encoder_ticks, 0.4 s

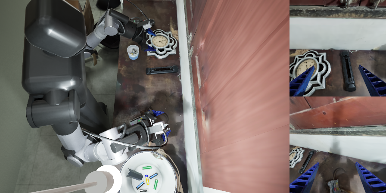R joints -4 -19 -37 -143 -59 89 -85, 387 -281 286, 83 30 -47, 16 -93 -32, 87. L joints -9 10 6 -138 16 83 91, 445 208 227, 82 -15 -55, -18 -98 0, 103. Camera 251 -472 1117, 7 37 -93, 98 -19 0
1998,1831,1631,419,1381,3057,1086,87,1944,2160,2119,473,2225,2993,3087,103

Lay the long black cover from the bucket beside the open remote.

2029,1735,1446,476,1155,3091,1170,74,1944,2160,2119,473,2225,2993,3087,103
